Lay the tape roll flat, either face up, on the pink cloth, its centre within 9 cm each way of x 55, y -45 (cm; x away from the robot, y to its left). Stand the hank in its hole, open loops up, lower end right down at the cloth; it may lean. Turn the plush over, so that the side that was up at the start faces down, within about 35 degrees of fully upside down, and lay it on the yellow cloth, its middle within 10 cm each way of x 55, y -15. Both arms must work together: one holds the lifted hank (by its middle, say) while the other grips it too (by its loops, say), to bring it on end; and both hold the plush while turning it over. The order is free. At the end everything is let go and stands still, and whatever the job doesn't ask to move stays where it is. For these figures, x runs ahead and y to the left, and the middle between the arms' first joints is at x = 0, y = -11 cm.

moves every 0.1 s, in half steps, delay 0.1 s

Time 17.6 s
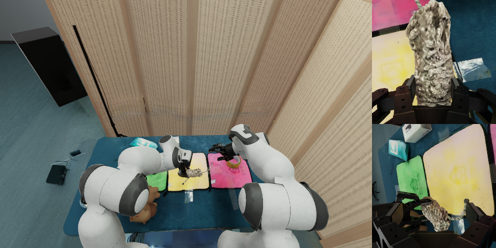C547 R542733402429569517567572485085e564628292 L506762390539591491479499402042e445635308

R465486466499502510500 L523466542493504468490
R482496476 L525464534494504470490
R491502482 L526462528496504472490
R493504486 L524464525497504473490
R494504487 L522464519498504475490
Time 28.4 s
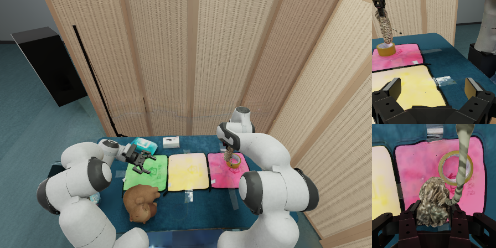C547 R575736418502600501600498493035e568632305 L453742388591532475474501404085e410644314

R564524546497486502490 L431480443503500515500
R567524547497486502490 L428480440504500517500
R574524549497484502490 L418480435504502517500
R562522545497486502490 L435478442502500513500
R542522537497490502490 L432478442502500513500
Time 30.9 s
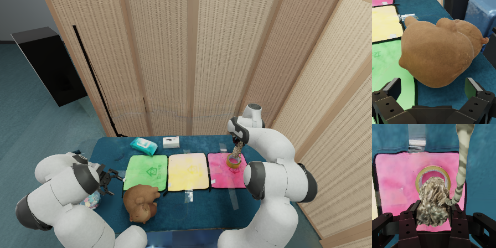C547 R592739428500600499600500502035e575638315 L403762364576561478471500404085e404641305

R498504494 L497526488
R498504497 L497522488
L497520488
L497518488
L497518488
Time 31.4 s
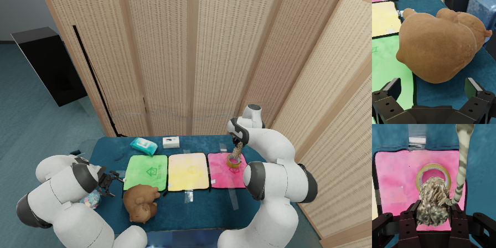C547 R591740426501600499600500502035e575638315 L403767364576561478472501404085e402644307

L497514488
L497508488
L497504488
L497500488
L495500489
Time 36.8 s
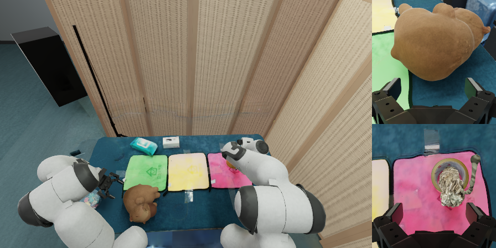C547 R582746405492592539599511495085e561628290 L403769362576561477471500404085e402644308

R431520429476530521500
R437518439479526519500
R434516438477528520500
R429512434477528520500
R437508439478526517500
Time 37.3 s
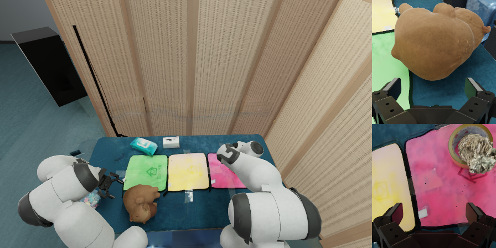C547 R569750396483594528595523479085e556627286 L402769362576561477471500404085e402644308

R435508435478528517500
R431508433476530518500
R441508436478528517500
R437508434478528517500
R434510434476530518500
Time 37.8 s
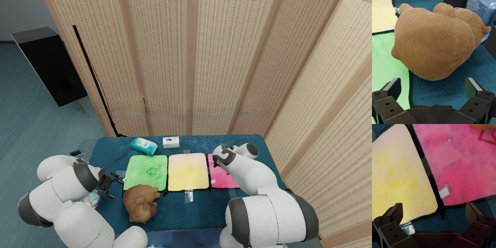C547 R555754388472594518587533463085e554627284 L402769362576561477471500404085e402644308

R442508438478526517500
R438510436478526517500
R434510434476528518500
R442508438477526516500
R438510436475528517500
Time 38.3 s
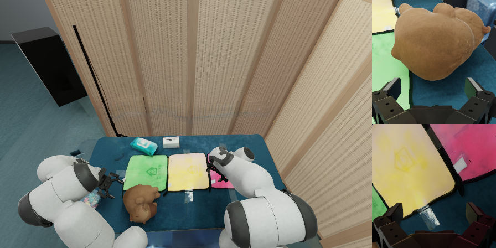C547 R542757380460591511575540448085e552627283 L402769362576561477471500404085e402644308

R435510435473528518500
R443510440477526516500
R439512437475526517500
R434514438475528519500
R442512442475526517500
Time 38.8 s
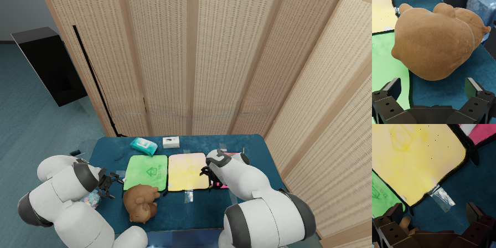C547 R529760373448585506561542433085e552627283 L403769362576561477471500404085e402644308

R438516440473526518500
R433518439473526521500
R439518445476524518500
R435522442473524521500
R429524441471526522500
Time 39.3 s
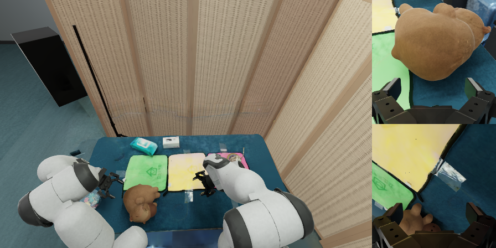C547 R517762364438578505545540420085e551627282 L403769362576561477471500404085e402644308

R437522446472522519500
R433526444471522522500
R428526442470524523500
R436524447471522522500
R433526444470522523500
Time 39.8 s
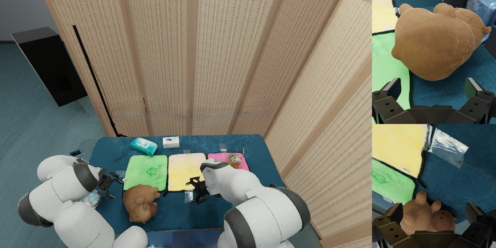C547 R504765357428569505528535411085e551627285 L403769362576561477471500404085e402644308

R428526442469524526500
R437522448472520523500
R433524444472520523500
R429526444473520525500
R437524448477518523500
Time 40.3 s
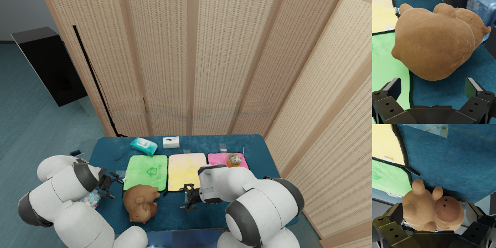C547 R491768349419559507509524403085e553629292 L403769362576561477471500404085e402644308

R434526445475518524500
R436526447475518524500
R438524450477518523500
R456520460482512517500
R463518467484510516500
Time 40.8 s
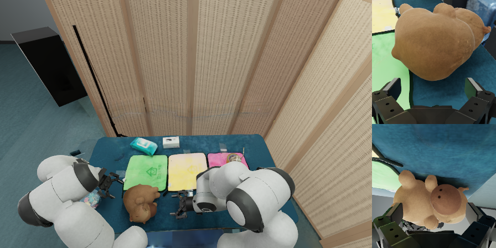C547 R479771342413549511494512401085e555631302 L403769362576561477471500404085e402644308

R468514473487508513500
R468512478487508513500
R468510478489506512500
R471510481491506511500
R474510483492506510500
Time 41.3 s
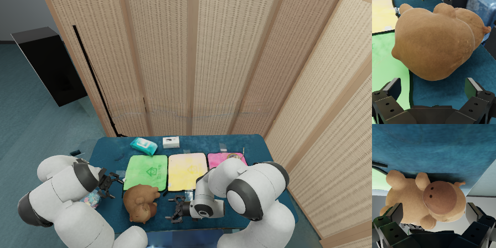C547 R474773338411543513487505401085e556634309 L403769362576561477471500404085e402644308

R477510484492506510500
R477510484492504510500
R477508484494504509500
R483508489494502506500
R489508491496502505500
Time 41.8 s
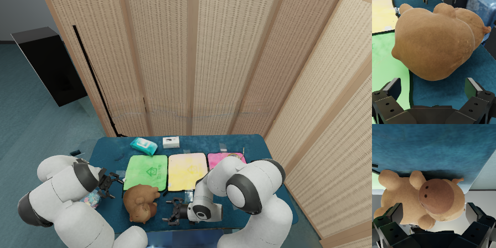C547 R470774335410540515484501401085e556636314 L403769362576561477471500404085e402644308

R494506494
R497504495
R497504495
R497504495
R498506497
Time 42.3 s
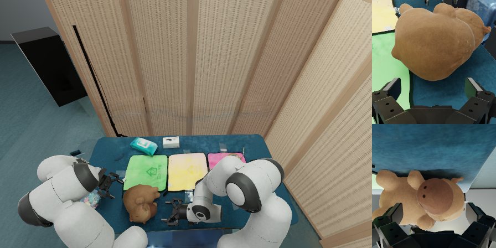C547 R469774335409539515483500401085e556637315 L403769362576561477471500404085e402644308

R501506497
R502504499
hold
hold
hold
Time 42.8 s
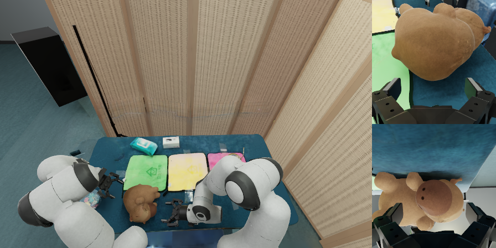C547 R469775334409539515483499401085e556638317 L403769362576561477471500404085e402644308

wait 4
R475510502 L520516494
R453518505 L535530488
R440526507 L548542485
R444530506 L547544483499502503500
R451534506 L541540482
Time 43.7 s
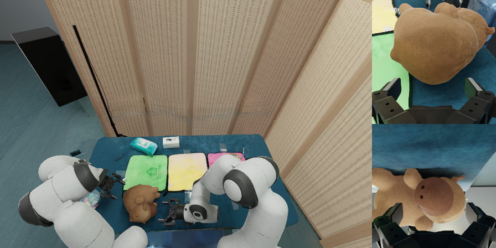C547 R464775335408537515484500401085e555640319 L406771362576560477472500404085e402644309

R462532508 L536534486
R469528511 L530530487
R473524511 L527526489
R477520508 L523524492
R483516507 L519520492
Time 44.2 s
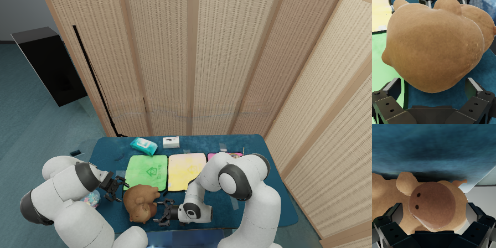C547 R457779336408537515484500401085e552646326 L412776360576560477472499404085e402644309

R487512506498502497477 L516518492
R488508508498502497477 L516516492
R487506509499502496478 L518514491
R485506510499502496492 L521512488
R487506509 L519510489
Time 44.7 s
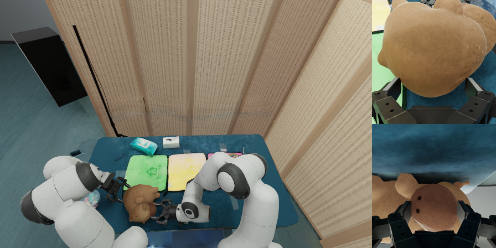C547 R455780337408537515484499401062e552647328 L413777359576560477472498404085e402644310

R488506508 L518510491
R492504506 L513508491
R492504506 L513508491
R493504504 L513506491
R494504506 L512506492
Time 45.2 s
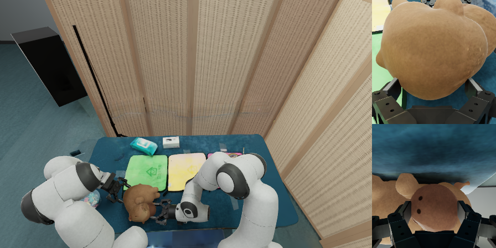C547 R454780337409538515484500401062e551647328 L414778359576560477472499404085e403644310

R494504506 L511506491
R494504506 L509502489
R496502505 L506500487
R496502505 L506498487
R497500507 L504498485
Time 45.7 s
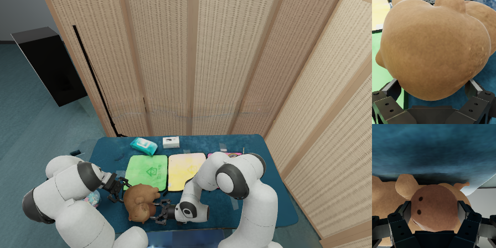C547 R454781337409539515484499401062e550647328 L415779360575562477471500404085e403644310

R497500507 L504498485
R497500507 L504498485
R497500507 L503498486
R497500507 L504498488
R497500507 L504498488
R498482508492502503500 L508484487490502499500
R502464511483502504500 L512468489484502501500
R509450513470502508500 L517460493469500504500
R515436519460502512500 L524454496456500506500
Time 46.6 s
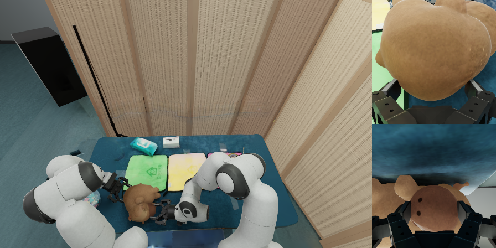C547 R454780337409540514483495402062e551647328 L415778360575562477472498404085e405644310

R522426526456500517500 L530456502444502506500
R526422528455502518500 L532460505438504505500
R528422532453502519500 L535466505436504502500
R531424532451504521500 L536476503435504500500
R532424534451504523500 L534486501433502497500
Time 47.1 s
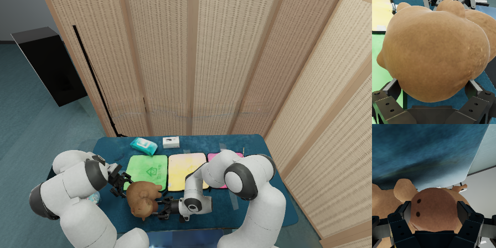C547 R458774339406535504484467407062e558644326 L420770363573559464476473407085e408644313

R534426537451506523500 L536492500432502495500
R535426542451506523500 L536494500429500495500
R536428543451506523500 L539494501429500495500
R538432547451508523500 L540490502429500495500
R541434550451508523500 L544486504430498492500
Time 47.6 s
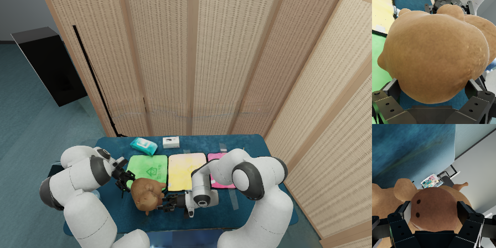C547 R464766343403523498487439422062e566643324 L426767366575545451481444420085e406651321

R542438552449510524500 L548482507431496491500
R544442552448510523500 L551478512433494490500
R546448554448510523500 L555476514433490490500
R545452549448510523500 L556472515433488490500
R544456548448508520500 L557470520435486488500
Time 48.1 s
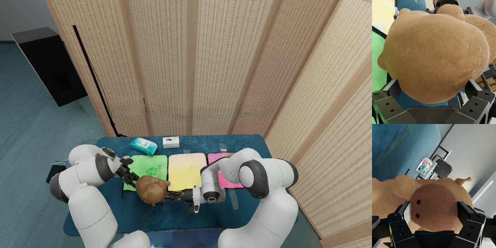C547 R472759352400509501492417444063e573644324 L433767369579527444487419443085e405661330

R541462543447508521500 L557468524435486488500
R538466539447506521500 L557468527436484490500
R538472535447506521500 L557468532437484492500
R536476529447506521500 L557470534438482493500
R534480525444506521500 L556470537439482495500
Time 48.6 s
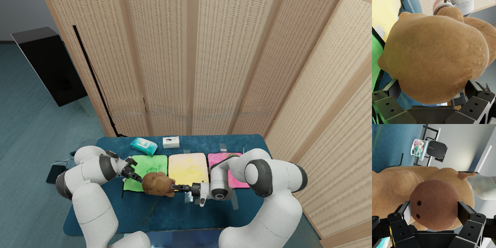C547 R482754363401499512497404472063e578644323 L442766373586508450493404473085e404668334

R533482521444504521500 L554472538441480498500
R532484519444504521500 L554474538442480500500
R532486519444504521500 L555476535443480502500
R532486519443506519500 L555480535443480505500
R531490518443506519500 L555482535445480508500
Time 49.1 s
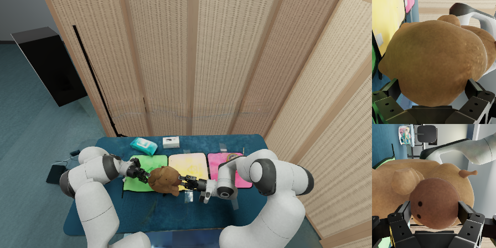C547 R492752373403495523506400502062e583645322 L451764378593497462499400505085e406670336

R531492518443506516500 L553484537446478510500
R529492519443506516500 L552484538447480514500
R529494519442506515500 L552482538448480516500
R529496519441506513500 L549482537447482518500
R531500520443506512500 L548482535448484520500
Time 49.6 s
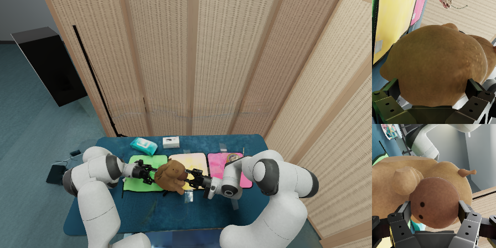C547 R501753382406496533515407533062e586645321 L461765384597494477503407537085e409668337

R529502519442504510500 L546482537448486520500
R529502519443502509500 L546484537450486522500
R527504518443502509500 L544486538450488522500
R526504517442500507500 L543488536450488522500
R524506515442500507500 L542492537451490521500
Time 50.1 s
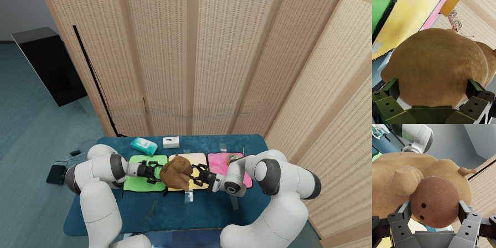C547 R509756390408503540524424560062e588646321 L469766389599502487510424564085e415663336

R523506513443498509500 L540494538450490519500
R521508510443496509500 L537496538450492519500
R520512508445494511500 L536500536450494519500
R516518506445490511500 L532502537450496519500
R514522507445490511500 L530504538450496519500
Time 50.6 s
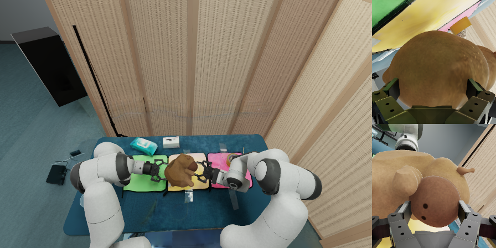C547 R517760398410512543531448580062e588646321 L476768394599512490515449585085e421659335

R512530507446490512500 L528508542451496516500
R509536506445490515500 L526510545451496516500
R504544502452490515500 L518518545457498512500
R501550497458490513500 L514528546464498507500
R493538490472490509500 L508526540476500504500
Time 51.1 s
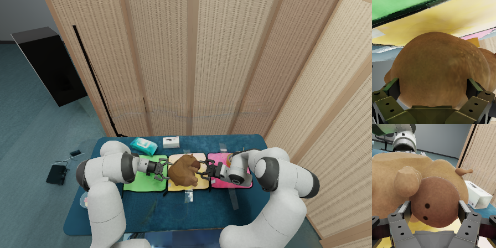C547 R522767403410519539534476591062e590650325 L481771396597521488517477596085e425659336

R486520483483490507500 L503522537486500500500
R501500476489488505500 L482514534492502498500
R516488470491488504500 L463508534493502497500
R539462462491488501523 L441484537494502499500
R558440457492490503523 L422462538494502499500
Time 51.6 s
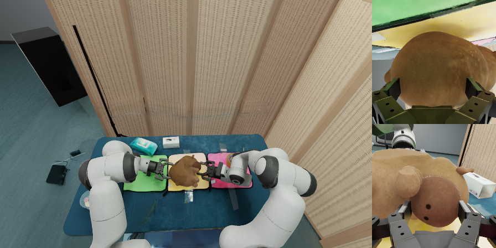C547 R524772404409519537534483592063e593654328 L481773397597522487516484597085e426660337

R558402454492490503522 L422428535496504498500
R554374452494490502510 L429400531496504498500
R538354446492490498500 L441376523494506499500
R525346437492490496500 L451364516496506501500
R509384434491488494500 L463398510497506502500
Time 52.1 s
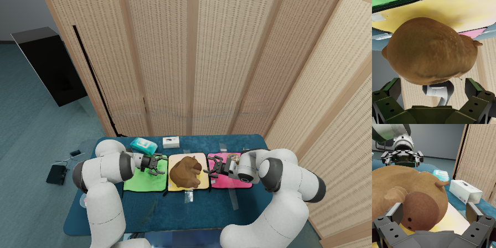C547 R534759406409515538535483592085e592648321 L472760401597519488515484598085e424657334

R499426433488488493500 L472436504495504503500
R494464437489490495500 L477474498495504503500
R492486441489490498500 L479494494494504502500
R490494446488490501500 L481500496494504502500
R493494450488490501500 L478498500494504502500
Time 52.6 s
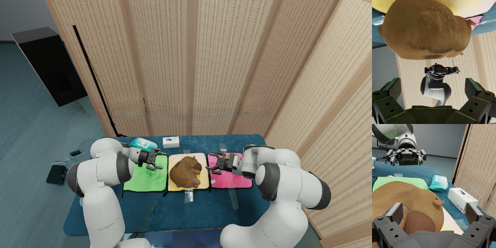C547 R535748403409518537534483593085e584639312 L470750402597520488516484597085e424651329

R496490457493492500500 L481496503
R500488471494496499500 L486494507
R500488486 L492494510
R498490494 L502496511
R497494499 L506500508
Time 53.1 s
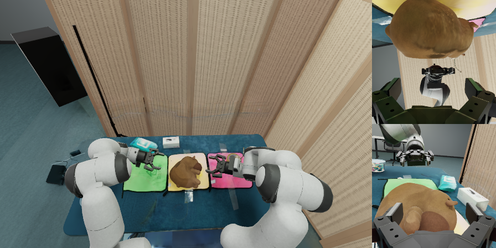C547 R535747397407518533531487594085e583637310 L467750402597521487516486598085e423651329

L505504504
R499504503 L504508502
R501506504 L498508501
R501506504 L498508501
R501506504 L498504501
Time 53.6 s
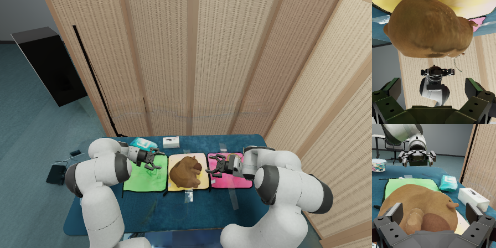C547 R534746397407519532530487594085e582636308 L468750402597520486517487598085e422652329

R501506504
R501506504
R501506504
R501506504
R501506504
R502506506
R503504505
